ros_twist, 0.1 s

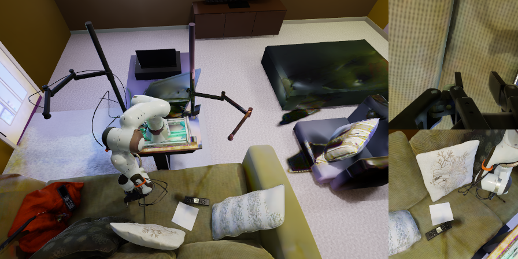R 338 -197 87, -9 1 -100, 21 -98 -3, 35. Camera 905 190 1648, -58 5 -81, 9 100 0

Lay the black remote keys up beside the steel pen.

twist: {linear: {x: 0.028, y: 0.141, z: 0.006}, angular: {x: 0.00, y: -0.05, z: 0.38}}
gripper: {position: 0.043}
